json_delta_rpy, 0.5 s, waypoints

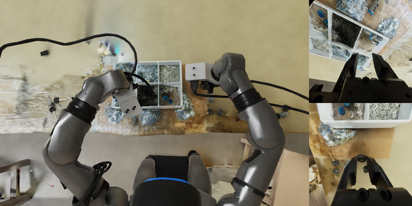R 355 -112 47, -1 25 -97, 100 -1 -2, 20. L 325 139 89, 16 8 -98, -42 91 0, 34. Camera 150 6 701, 21 6 -97, 1 -100 -6

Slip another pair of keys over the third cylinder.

{"right": {"position": {"x": -23.0, "y": -3.1, "z": 19.2}, "rotation": {"roll": -0.2, "pitch": -0.8, "yaw": -6.1}, "grip": 0.00}, "left": {"position": {"x": 0.1, "y": 0.1, "z": 0.0}}}
